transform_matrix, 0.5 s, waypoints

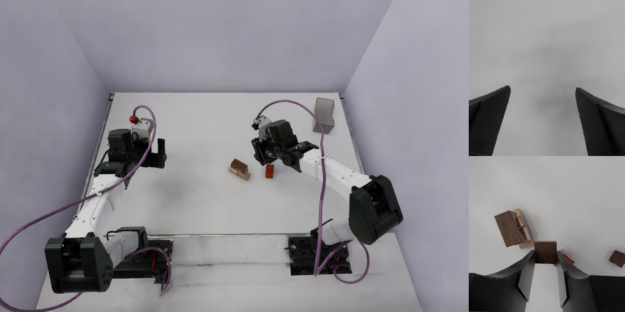R 316 -115 128, 57 42 -71, 58 -81 -1, 29. L 306 277 154, 76 -20 -61, -22 -97 5, 91. Camera -177 15 940, 51 -4 -86, -2 -100 3
right matrix: 0.583 0.581 0.568 0.316 0.405 -0.814 0.416 -0.115 0.704 -0.013 -0.710 0.128; gripper: 0.029
left matrix: 0.606 -0.224 0.763 0.306 -0.102 -0.973 -0.205 0.277 0.789 0.046 -0.613 0.154; gripper: 0.091

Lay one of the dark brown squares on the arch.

right matrix: 0.442 0.785 0.435 0.306 0.553 -0.620 0.556 -0.047 0.706 -0.006 -0.708 0.131; gripper: 0.000
left matrix: 0.605 -0.224 0.764 0.306 -0.102 -0.974 -0.205 0.277 0.790 0.046 -0.612 0.154
